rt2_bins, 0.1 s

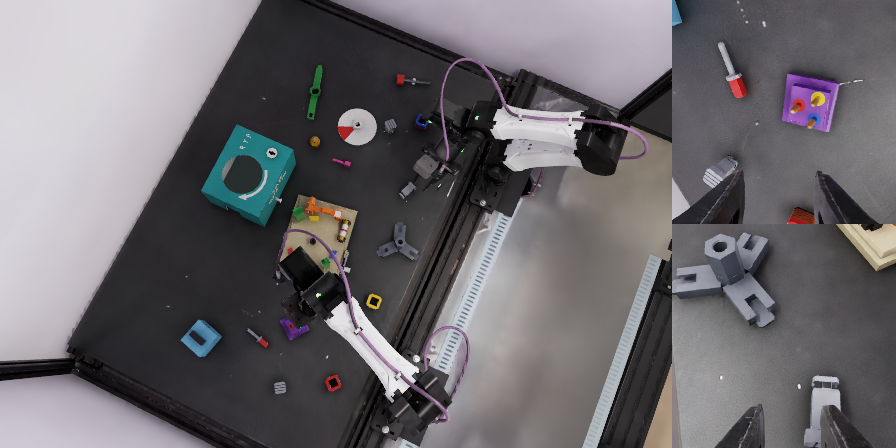R 165 -174 79, 19 74 -64, 96 -28 -3, 23. L 294 239 166, 24 26 -94, -46 -82 -34, 29. Camera 192 275 1369, 9 -20 -98, -90 -43 0

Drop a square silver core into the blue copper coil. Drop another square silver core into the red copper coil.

0 129 124 124 121 130 125 188 127 138 128 125 135 121 172
